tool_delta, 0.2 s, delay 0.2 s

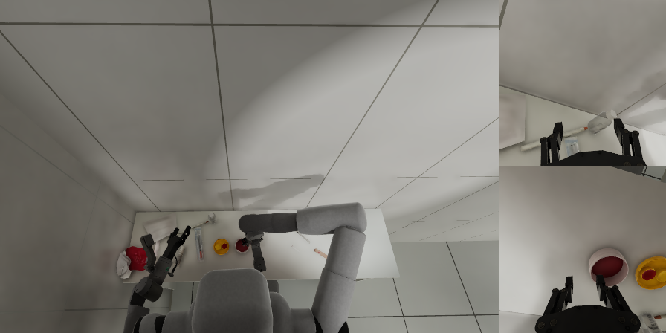R 31 1128 239, 1 100 0, -96 1 -29, 34. L -266 1080 283, 28 27 92, 77 -64 -5, 71. Camera 1192, 2 88 48, 100 -2 0

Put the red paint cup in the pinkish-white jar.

R497517503499500478499 L538477498503506491501
